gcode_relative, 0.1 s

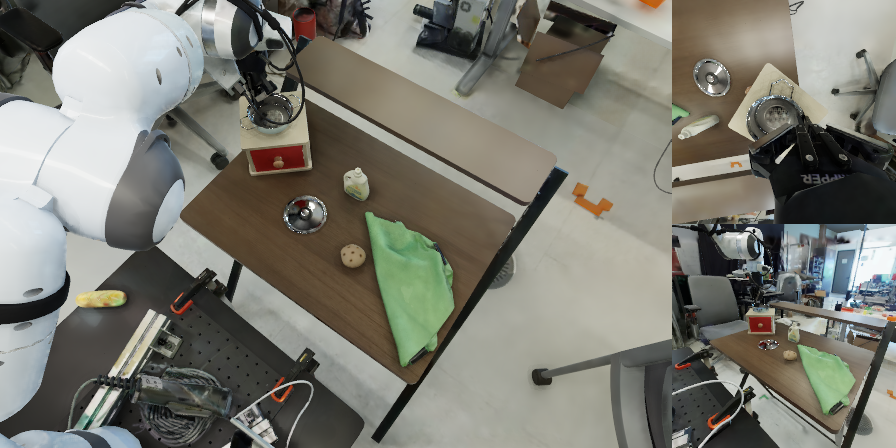R 686 323 142, -1 3 -100, 9 100 3, 8. Camera 265 -275 915, 35 30 -89, 65 -76 0

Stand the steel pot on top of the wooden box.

G91 G1 X-0.1 Y0.0 Z-1.1 A0.2 B-0.2 C-0.2 S0.0
